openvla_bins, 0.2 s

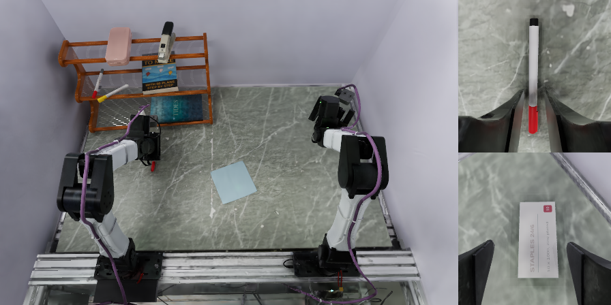R 393 -136 1096, 48 -45 75, 84 47 -26, 83. L -285 10 1066, 0 -4 100, 100 2 0, 28. Camera 952, 1 -50 -86

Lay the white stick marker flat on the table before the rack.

128 128 128 128 128 128 233 128 128 128 128 128 128 79
